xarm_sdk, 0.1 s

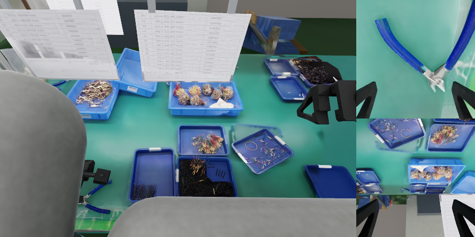R 320 -242 410, 54 3 -84, -3 100 2, 90. L 299 378 48, 1 0 -100, -100 0 -1, 89. Base. Camera 62 58 665, 68 0 -74, 1 -100 1
right.set_servo_cartesian([319.7, -242.4, 410.4, 178.7, 32.7, -179.0])
right.set_gripper_position(846)
left.set_servo_cartesian([298.6, 377.6, 48.2, -179.3, -0.1, -90.0])
left.set_gripper_position(842)
base.move(0.0, 0.0, 0.0)

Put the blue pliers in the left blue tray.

right.set_gripper_position(844)
left.set_servo_cartesian([294.0, 375.8, 45.6, -179.0, -0.1, -86.1])
